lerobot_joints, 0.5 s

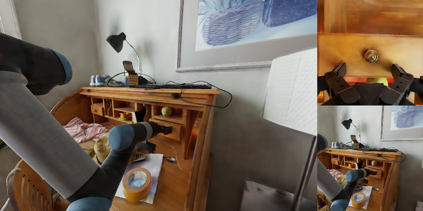R joints -239 -41 95 -211 -33 160, 658 -439 216, 98 0 -22, 0 100 0, 85. Camera 196 -695 436, 83 52 -19, 53 -85 1
{"j1.pos": -239.3, "j2.pos": -40.7, "j3.pos": 95.1, "j4.pos": -211.3, "j5.pos": -33.0, "j6.pos": 160.3, "grip.pos": 100}

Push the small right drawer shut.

{"j1.pos": -237.8, "j2.pos": -39.7, "j3.pos": 92.8, "j4.pos": -210.6, "j5.pos": -34.3, "j6.pos": 161.1, "grip.pos": 100}
